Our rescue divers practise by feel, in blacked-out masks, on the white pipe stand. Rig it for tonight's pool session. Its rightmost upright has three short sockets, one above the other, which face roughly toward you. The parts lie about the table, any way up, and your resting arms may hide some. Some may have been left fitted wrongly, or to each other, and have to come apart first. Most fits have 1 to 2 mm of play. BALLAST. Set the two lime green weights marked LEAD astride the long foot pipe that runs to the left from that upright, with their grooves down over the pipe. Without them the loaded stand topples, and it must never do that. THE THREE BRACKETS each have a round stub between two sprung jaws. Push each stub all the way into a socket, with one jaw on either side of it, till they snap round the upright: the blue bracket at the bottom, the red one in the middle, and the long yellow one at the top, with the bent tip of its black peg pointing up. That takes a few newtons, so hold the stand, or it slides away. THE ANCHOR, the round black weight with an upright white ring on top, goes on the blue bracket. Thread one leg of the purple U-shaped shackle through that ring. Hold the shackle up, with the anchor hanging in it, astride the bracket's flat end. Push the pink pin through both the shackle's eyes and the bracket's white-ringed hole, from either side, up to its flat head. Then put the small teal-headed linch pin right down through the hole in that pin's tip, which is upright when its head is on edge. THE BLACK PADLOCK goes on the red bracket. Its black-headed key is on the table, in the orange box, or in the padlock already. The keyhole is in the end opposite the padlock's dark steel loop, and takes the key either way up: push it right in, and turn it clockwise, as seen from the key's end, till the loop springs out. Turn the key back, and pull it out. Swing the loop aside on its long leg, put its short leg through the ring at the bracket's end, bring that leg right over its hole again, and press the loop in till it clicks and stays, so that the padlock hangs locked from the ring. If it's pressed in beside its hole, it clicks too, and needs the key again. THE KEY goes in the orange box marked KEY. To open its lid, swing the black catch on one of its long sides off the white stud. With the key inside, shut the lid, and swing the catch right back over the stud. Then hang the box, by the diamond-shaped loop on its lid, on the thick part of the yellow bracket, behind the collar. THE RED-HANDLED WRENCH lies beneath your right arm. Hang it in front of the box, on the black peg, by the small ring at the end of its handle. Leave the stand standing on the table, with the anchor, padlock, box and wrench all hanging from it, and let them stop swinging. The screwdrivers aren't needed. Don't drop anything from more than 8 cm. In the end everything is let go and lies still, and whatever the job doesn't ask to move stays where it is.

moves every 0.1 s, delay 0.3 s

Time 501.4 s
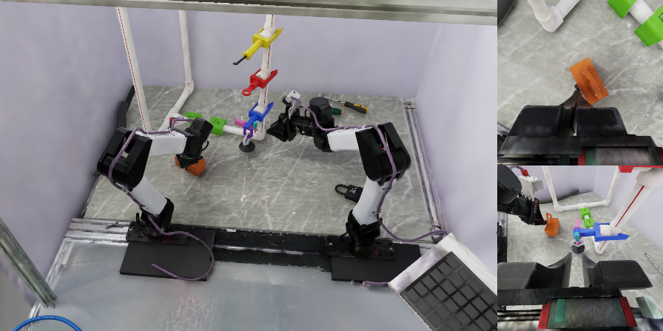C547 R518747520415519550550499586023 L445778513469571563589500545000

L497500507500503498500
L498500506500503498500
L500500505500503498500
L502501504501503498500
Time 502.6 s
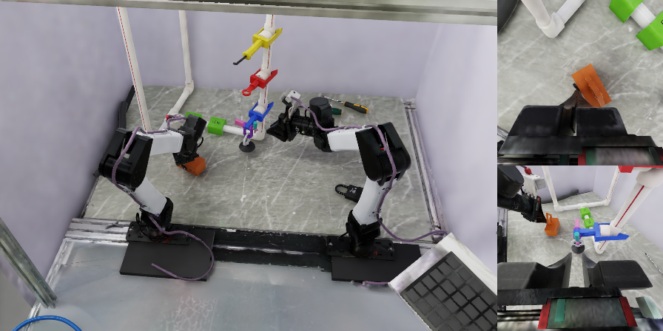C547 R518747520415519550550499586023 L442779515470572563590500543000

L502499501
L502499501
L502499501
L502499501
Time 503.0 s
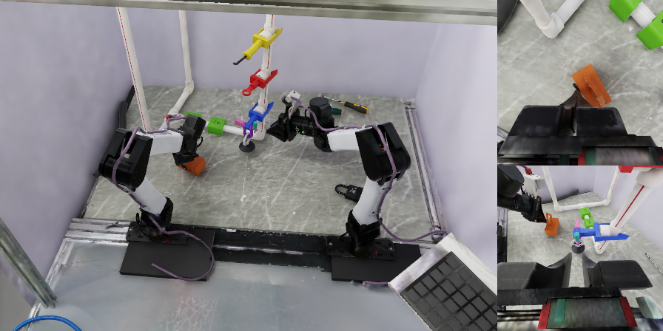C547 R518747520415519550550499586023 L442779515471572563591500543000

L502499501
L502493497
L503487492
L500476489
L494468485
L493474487
L494482491
L496493492497499503500
L497497493496500503500
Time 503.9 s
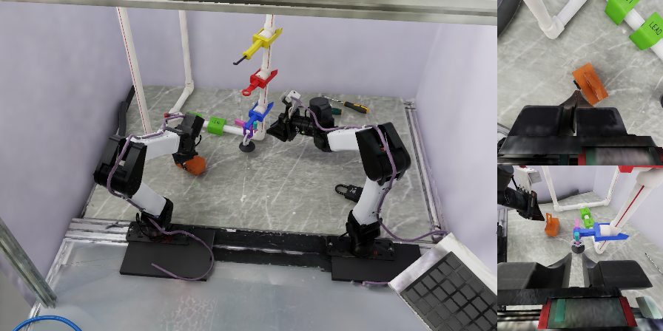C547 R518747520415519550550499586023 L443772513474570566591495542000

L497496495497499502500
L497495496498499502500
L498495497
L498497498
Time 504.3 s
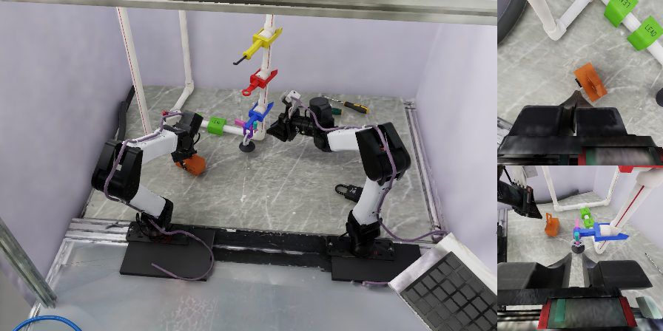C547 R518747520415519550550499586023 L442771512473571565591496542000

L498498499
L498498500
L499498501
L499498502
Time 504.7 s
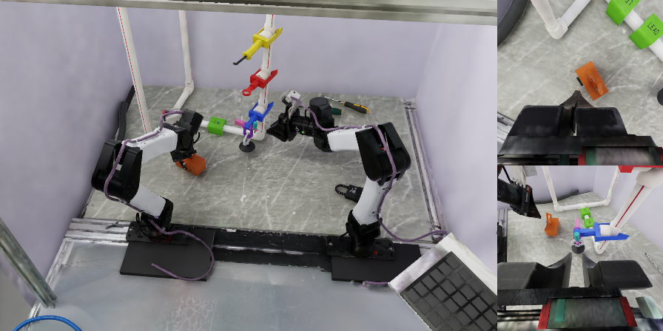C547 R518747520415519550550499586023 L442771511473573563591498542000

L499499501
hold
hold
hold
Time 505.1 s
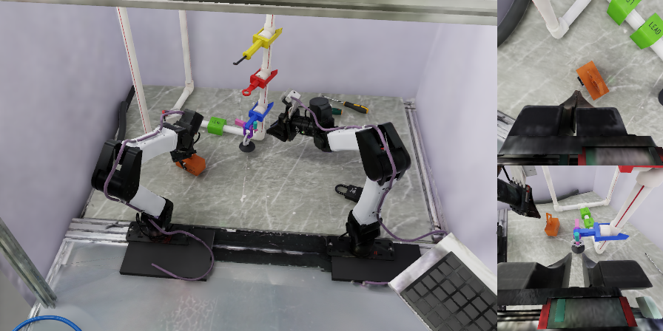C547 R518747520415519550550499586023 L442770511472572563591498542000

hold
L513481505502501497500
L526462510504501495500
L524464509504501495500
L513480504
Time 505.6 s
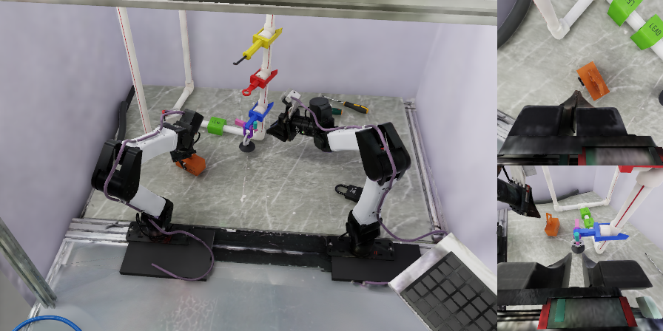C547 R518747520415519550550499586023 L442770511472572563590498543000

L498506494495498502500
L493513491493498503500
L495511494495499503500
L496509496496499502500
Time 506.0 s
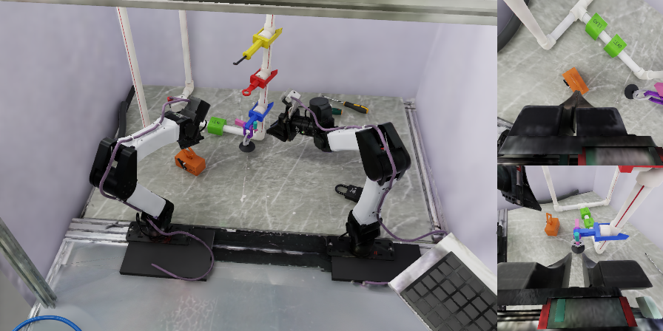C547 R518747520415519550550499586023 L450758515478568570591489540000

L497508497497499502500
L498506498
L498504498
L498502499
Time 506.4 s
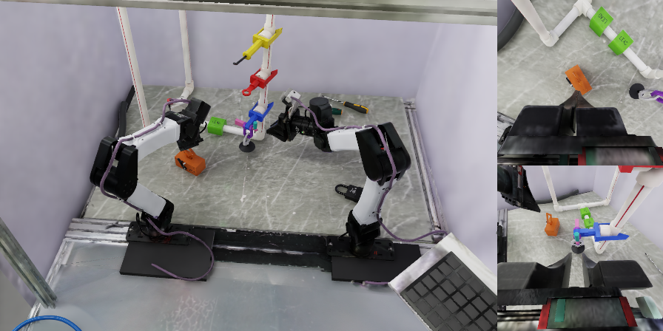C547 R518747520415519550550499586023 L449760514476570567591492541000

hold
hold
hold
hold
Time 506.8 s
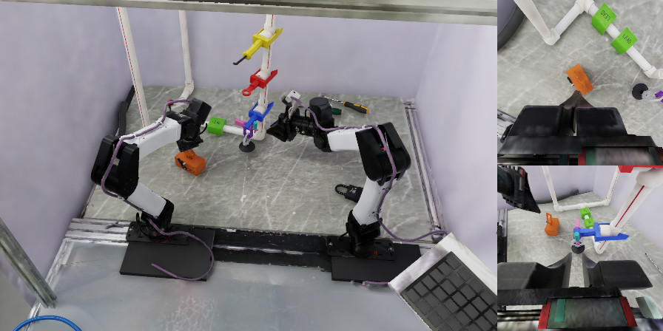C547 R518747520415519550550499586023 L449760514475571566591493541000

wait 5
L513481504502501497540
L526462508504502495540
L538443509505504492540
L546431509507505490540
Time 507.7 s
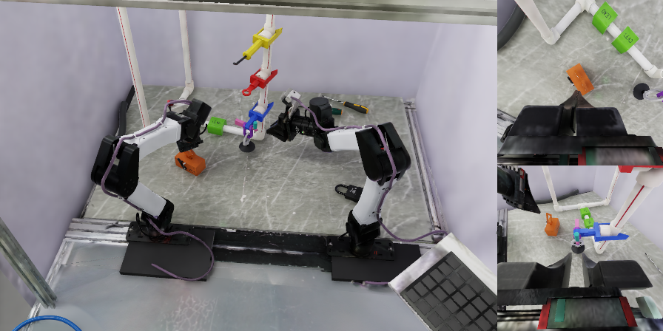C547 R518747520415519550550499586023 L449761513475571566591494541007

L542432499505507489540
L538436491503509490531
L533440483502514490510
L532443479502519490500
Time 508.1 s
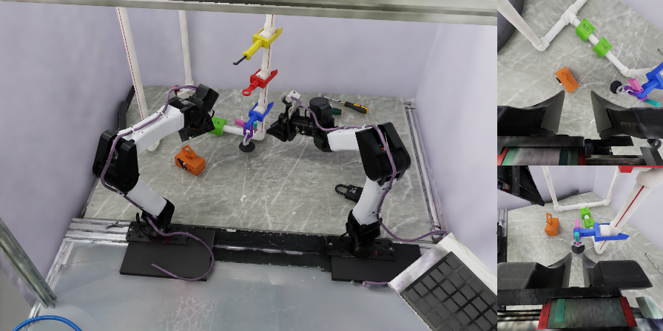C547 R518747520415519550550499586023 L461742517485567572592482536077

L527456477502523491500
L521463477503527493500
L515473481505530495500
L514479486508532496500
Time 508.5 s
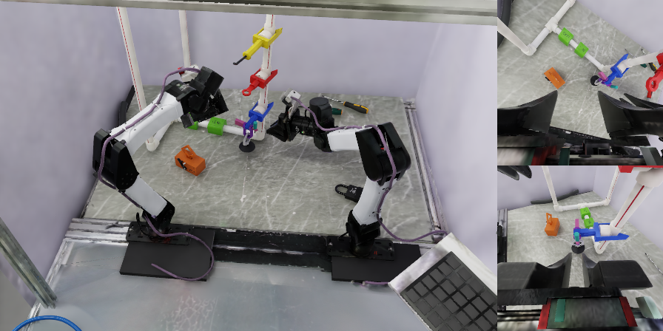C547 R518747520415519550550499586023 L469726514499565576593473524086

L511491496511533498500
L511502504513533500500
L509511511516533502500
L509512517520533502500
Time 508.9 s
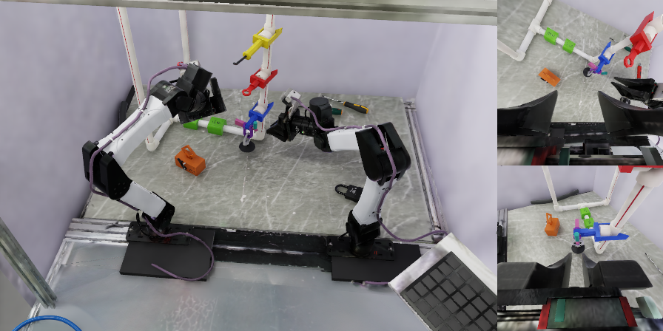C547 R518747520415519550550499586023 L470721509519561577595469502086

L506514520523531502500
L504512521525530501500
L507502519524526500500
L506501517523524500500
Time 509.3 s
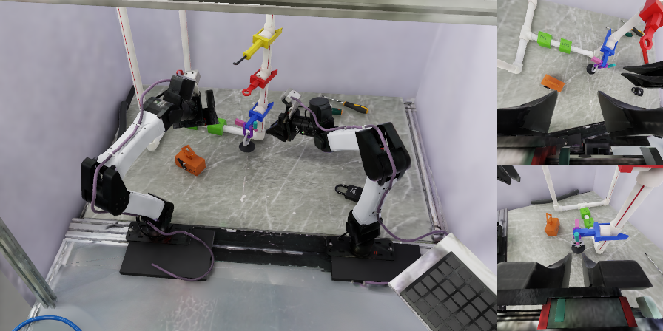C547 R518747520415519550550499586023 L465733512531558575595475480086

L504502516524522500500
L500506514523520501500
L496511511522518501500
L496509509522518501500
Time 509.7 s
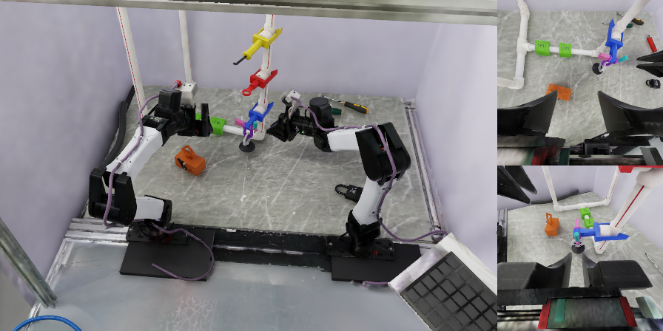C547 R518747520415519550550499586023 L462743516541550576591481464086

L494510507522517501500
L499500506520515501500
L500499502519515501500
L499501499519514501500
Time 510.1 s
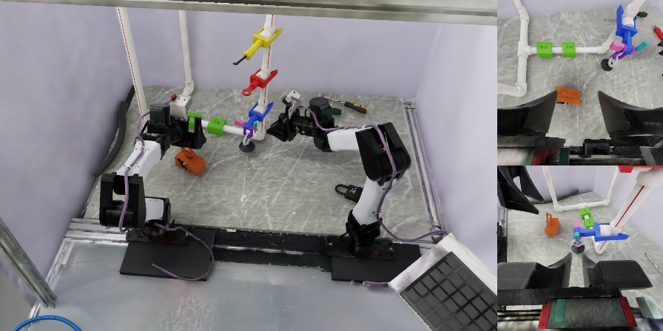C547 R518747520415519550550499586023 L455755517544545578589486457086

L495509496518513501500
L497507496515512501500
L501500497515512500500
L503495499515512500500
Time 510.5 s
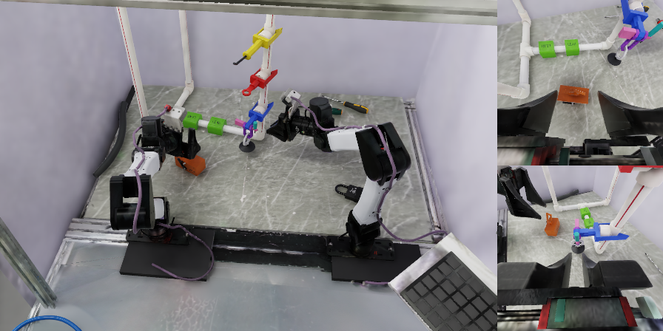C547 R518747520415519550550499586023 L450763516547539579588491453086

L503498497513511500500
L504499497511511500500
L505496498511510501500
L506494498510510501500
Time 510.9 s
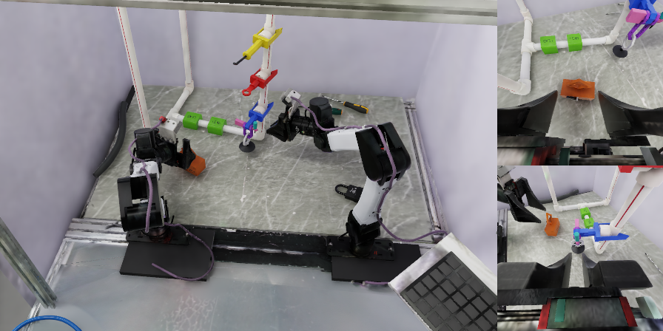C547 R518747520415519550550499586023 L447768514548535580587494451086

L506494498509509501500
L505495498509509500500
L505497498508508500500
L505497498507508500500
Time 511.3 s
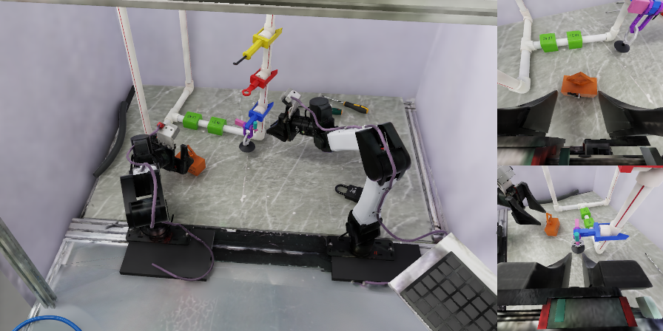C547 R518747520415519550550499586023 L445770513550532581586496449086

L507492499508509500500
L508489500508508500500
L509490500507508500500
L509491500506508500500
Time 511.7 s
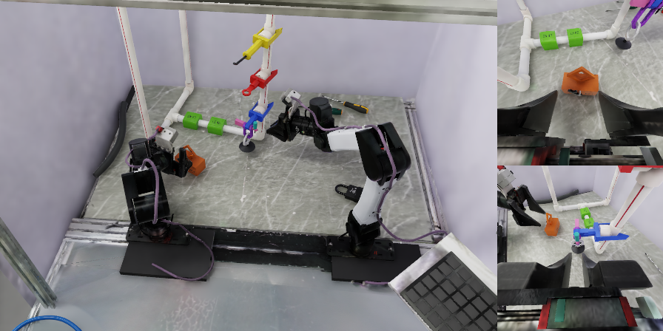C547 R518747520415519550550499586023 L444772513550531581586496448086

L509490500506508500500
L509491500505508500500
L508491500505507500500
L506493500503505500500
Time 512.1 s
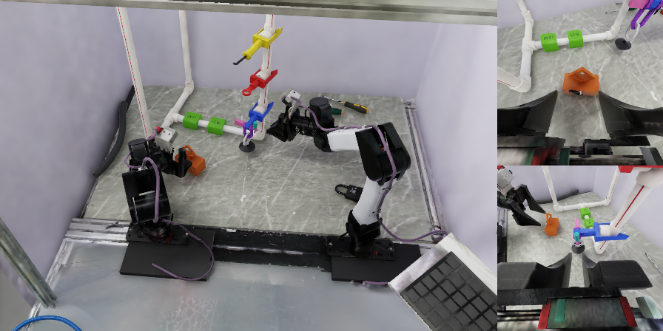C547 R518747520415519550550499586023 L444772513551530581585497447086

L504495500502503500500
L502497500
L500498501
L499498501
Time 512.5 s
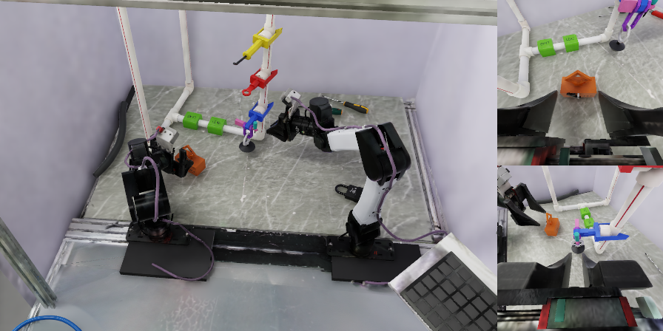C547 R518747520415519550550499586023 L446770513555527579582499443086

L499498501
L499498501
L499498501
L499498501
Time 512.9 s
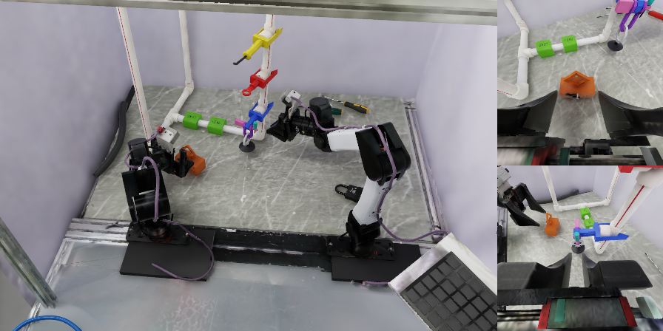C547 R518747520415519550550499586023 L447770512556526578581499442086

L499499501
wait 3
L503502507
L506504512
L508505516
L507502517500498500500
L503498517502496500500
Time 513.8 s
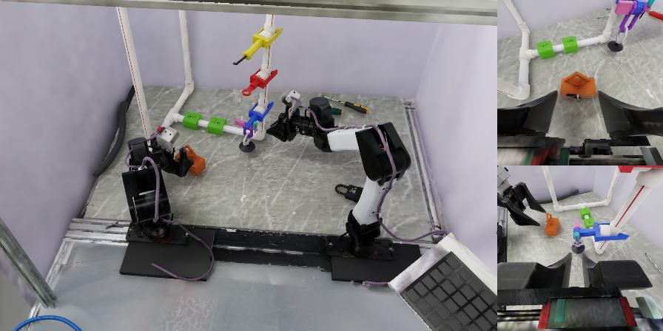C547 R518747520415519550550499586023 L447770513556526578581500441086

L501492517504496500500
L501494515504496500500
L502497513503497499500
L503497513502497499500
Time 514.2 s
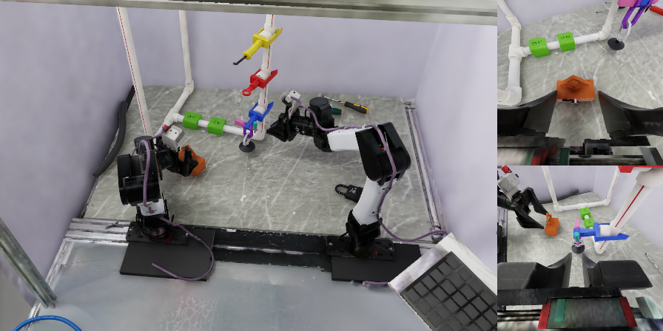C547 R518747520415519550550499586023 L450773516557529577581498441086

L502497511502497499500
L501495509503497499500
L500495507503497499500
L499496505
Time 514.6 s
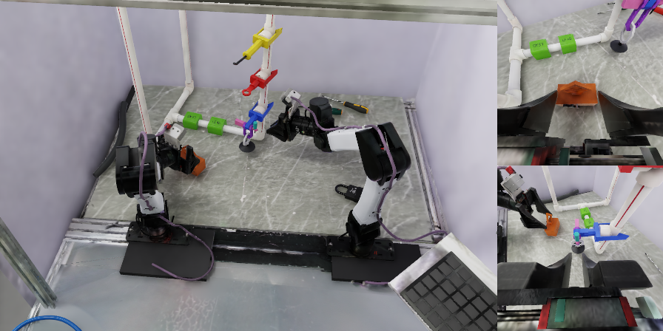C547 R518747520415519550550499586023 L451774519556529577581498441086

L500498503
L500498502
L500499502
hold
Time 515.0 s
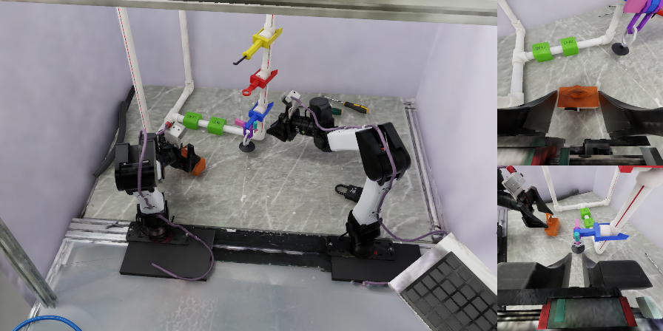C547 R518747520415519550550499586023 L451773520556528578582500442086

hold
hold
hold
L500502498
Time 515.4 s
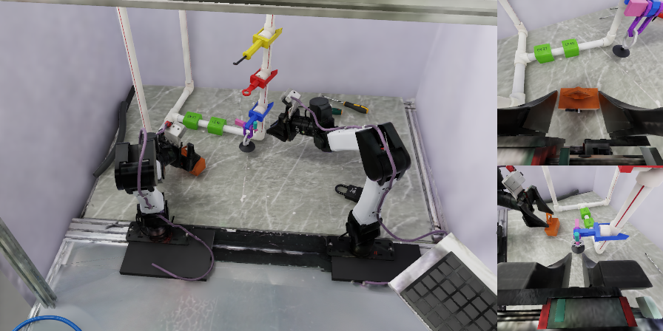C547 R518747520415519550550499586023 L451772521555527579582499443086

L500502498
L501502498
L501503498
L500502498
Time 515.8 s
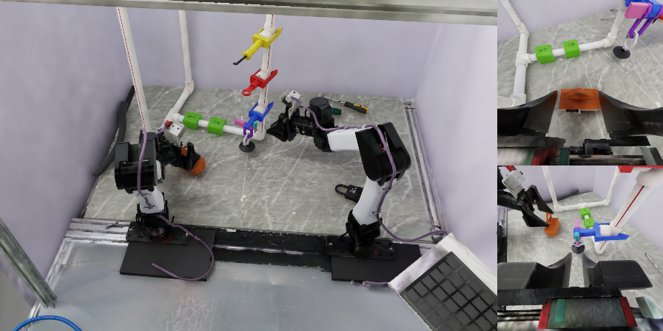C547 R518747520415519550550499586023 L451772521555526580583500444086

L500502498
L500502498
L500502498
L500502498499501500460
L500502498499501500460
L501502498499501500460
L499502499499500501460
L499502499499500501460
L499502499499499501460
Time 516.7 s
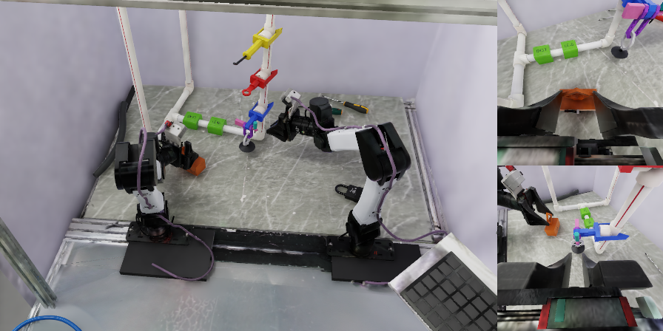C547 R518747520415519550550499586023 L452772521556526579582499443064

L499502499
L499502500
L499502500
L499502500
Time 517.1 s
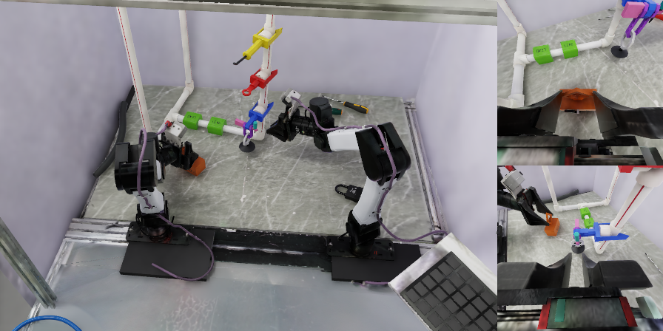C547 R518747520415519550550499586023 L452772521556526579582500442064

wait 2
L500501501496500502490
L501500501493500505490
L501499502490500506490
L500499502488500508490
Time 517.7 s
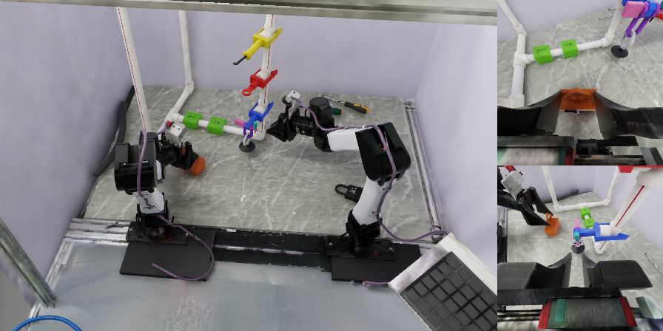C547 R518747520415519550550499586023 L452772521556527579582500442064

L500500503486500509490
L500500503484500510490
L500500503482499512490
L500500503481499513490
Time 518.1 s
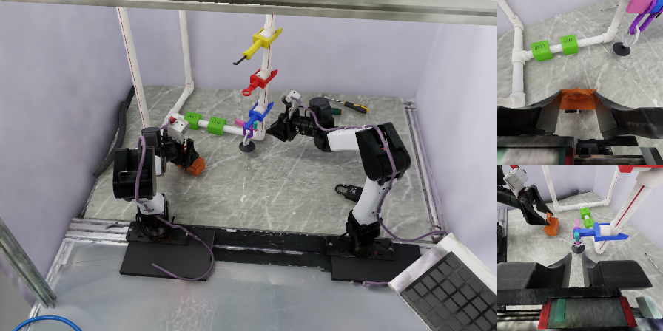C547 R518747520415519550550499586023 L452772521553538576582499443064

L500502503479499514490
L500503503478499514490
L499504502477499515490
L499504501477499515490
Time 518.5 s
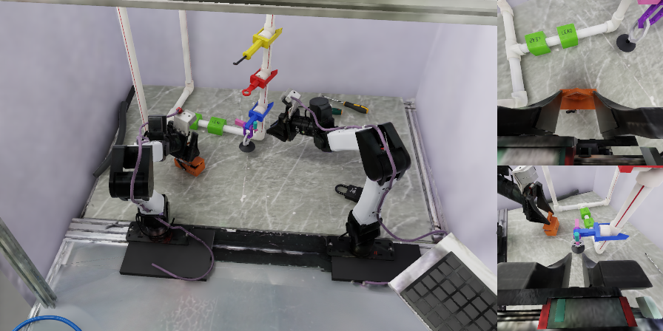C547 R518747520415519550550499586023 L453771523547556568582499443064

L498505500477499516490
L498505499476498516490
L497506497476498516490
L496506496475498516490
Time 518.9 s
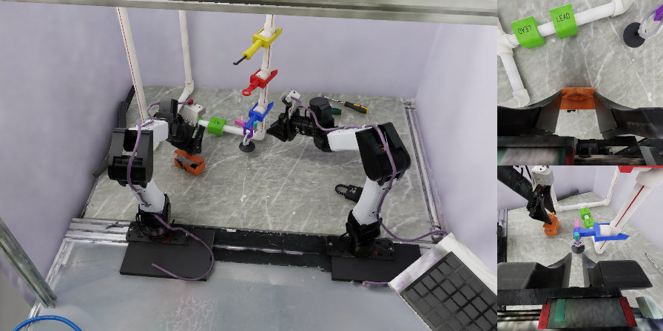C547 R518747520415519550550499586023 L454772525538575554582499443064

L495506495475498516490
L496507494475498516490
L495507492475498517490
L494506491474497517490
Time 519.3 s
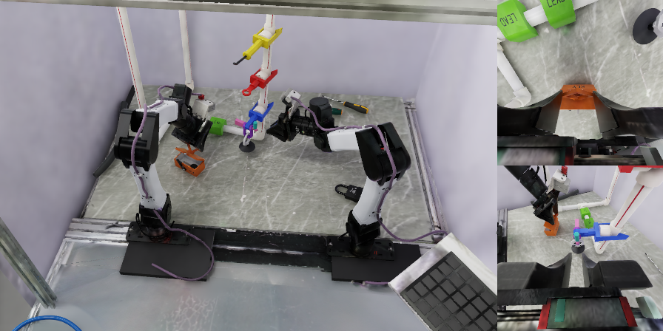C547 R518747520415519550550499586023 L456773526527589536581499442064

L493506491474497517490
L492506490474497518490
L492507488474497518490
L491508487474497519490
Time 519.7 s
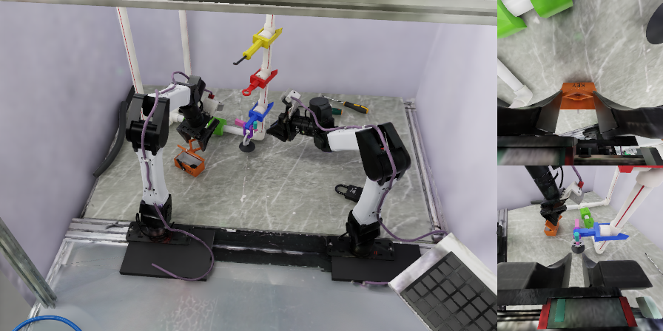C547 R518747520415519550550499586023 L457775528514598516581498442064

L490508485473497519490
L489508484472497519490
L488506483478497515490
L487504482483497511490
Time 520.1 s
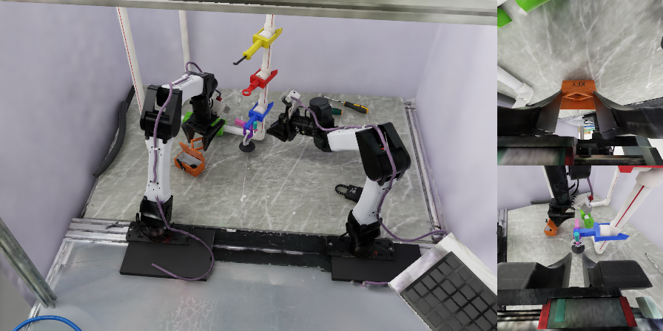C547 R518747520415519550550499586023 L458777529500600497581499442064

L487503481488497508490
L487502482489497507490
L487502482489498507490
L487502482489498507490
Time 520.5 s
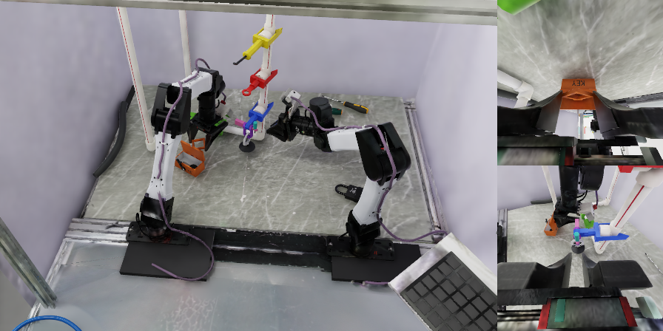C547 R518747520415519550550499586023 L458778529492599487582499443064

L488502482489498506490
L488502482490499505490
L489502482491499505490
L489502482491500505490
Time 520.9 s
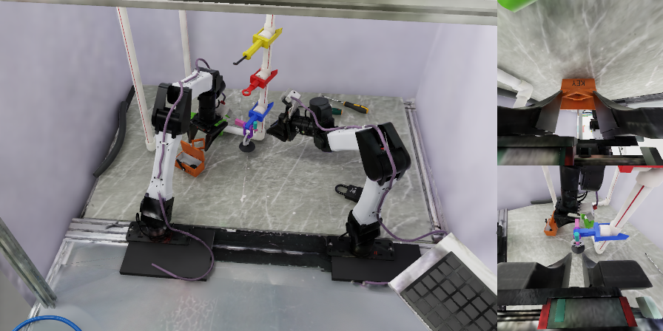C547 R518747520415519550550499586023 L458778529491599486583500444064

L489502483491500504490
L491501484491500504490
L492501485492500503490
L494500487494501502490
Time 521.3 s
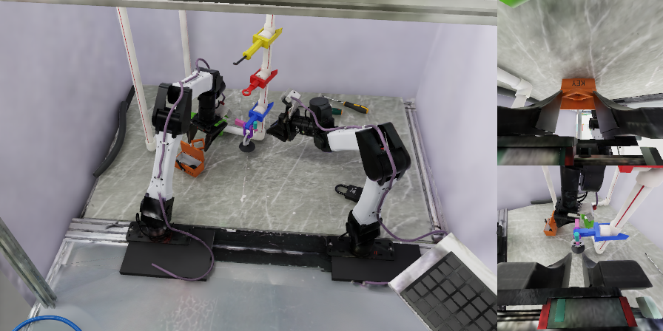C547 R518747520415519550550499586023 L457779529489598484584500445064

L497499490495501500490
L498498492496501500490
L501497497
L503496502502501497490
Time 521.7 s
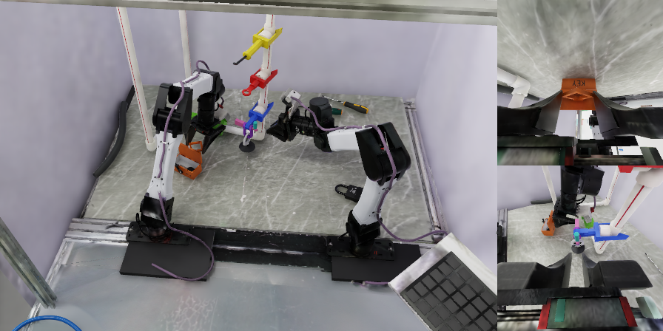C547 R518747520415519550550499586023 L454780525485597478584500445064

L504497503503501497490
L504497504503501497490
L504497504503500497490
L504497504503500497490
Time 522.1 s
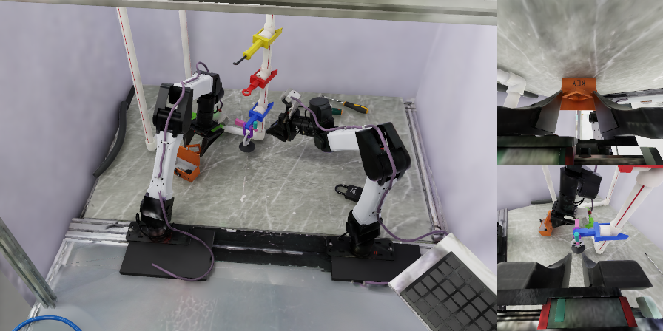C547 R518747520415519550550499586023 L453780524484596475584500445064

L503497504503500498490
L503497504503500498490
L503497504503500498490
L503497504503500498490
L503497504503499498490
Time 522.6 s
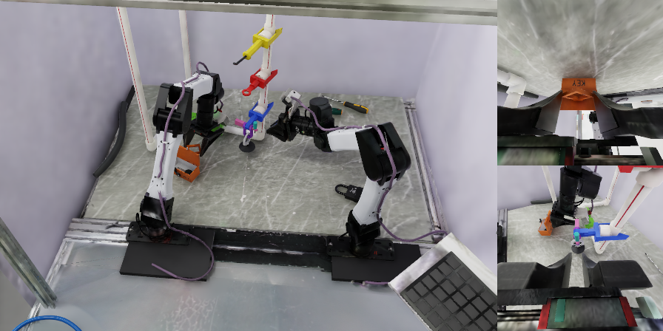C547 R518747520415519550550499586023 L453780523484596475583499445064

L503498504503499499490
L503498504503499499524
L502498504502499499524
L502499504502499499523
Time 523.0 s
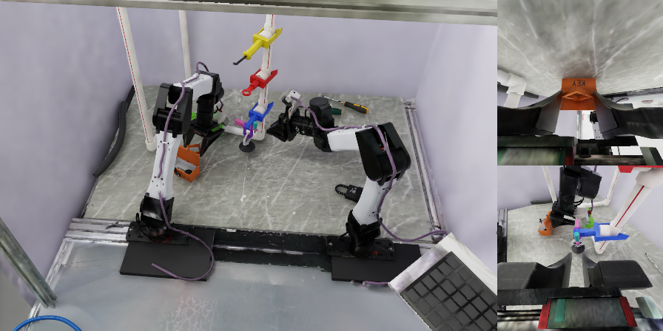C547 R518747520415519550550499586023 L454779523485596475583499444064

L502501503
L501503503
L501503503
L501503503
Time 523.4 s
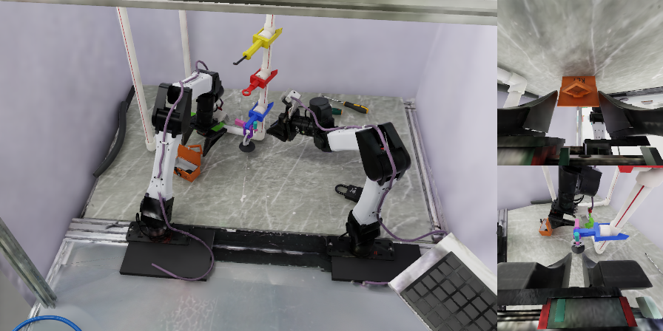C547 R518747520415519550550499586023 L454778524486596477583499444086

L501503503
L501503503
L501503503
L501502502
L500502502
L500502501
L500502501
hold
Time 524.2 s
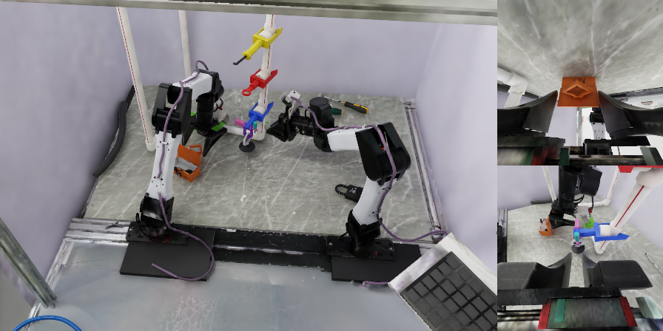C547 R518747520415519550550499586023 L454778524486597478583499445086

hold
hold
hold
L500502499
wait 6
R492508489499500500540 L501489501
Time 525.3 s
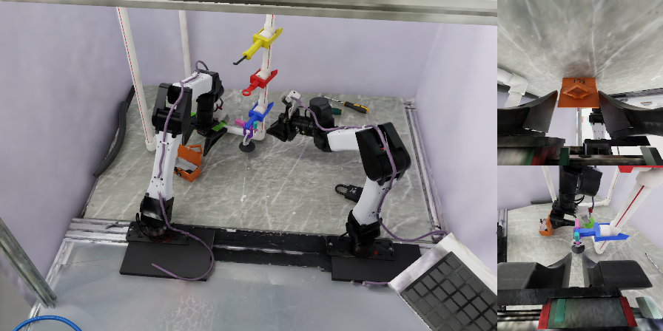C547 R518747520415519550550499586023 L454779524486596477583499445086

R484514479499500500540 L503479503
R479521470499501500540 L504469503
R471523467499501500516 L499465491500499499500
R470517473501502501512 L494466478500498499500
R470511480503504502500 L491467470501498498500
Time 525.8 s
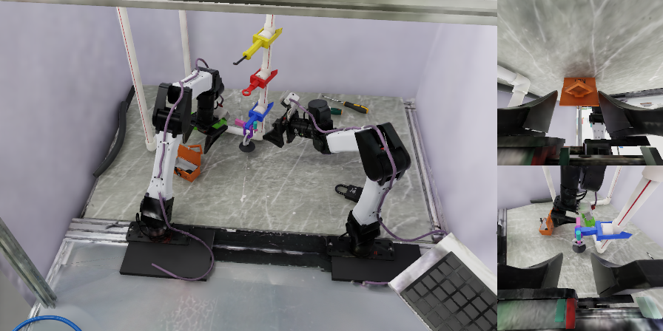C547 R515751515415522549550500587065 L455775528488597481584500445086

R467513487503505503500 L489462467505497497500
R464518491501505502500 L488459468508497495500
R464519494500506502500 L488464469509497495500
R463515498501506502500 L489471471509497495500
